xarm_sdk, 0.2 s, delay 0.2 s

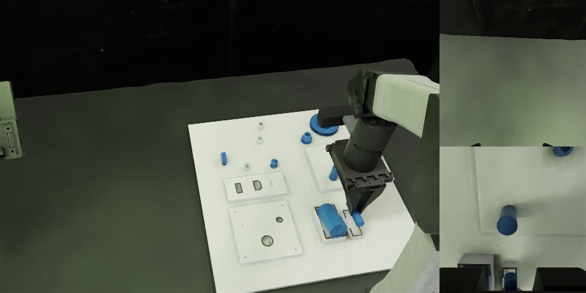R 229 -313 50, -1 1 -100, -1 -100 -1, 11. L 332 253 215, 70 1 -72, 2 -100 0, 73. Camera -107 12 714, 61 -14 -78, -20 -98 2
right.set_servo_cartesian([228.8, -313.0, 49.9, -179.4, 0.6, -0.8])
right.set_gripper_position(131)
left.set_servo_cartesian([331.9, 253.1, 215.0, -179.8, -44.2, 0.7])
left.set_gripper_position(839)

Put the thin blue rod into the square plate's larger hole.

right.set_servo_cartesian([225.0, -310.2, 45.6, -179.8, 2.4, -1.2])
right.set_gripper_position(0)
left.set_servo_cartesian([331.8, 253.1, 214.8, -179.8, -44.1, 0.7])
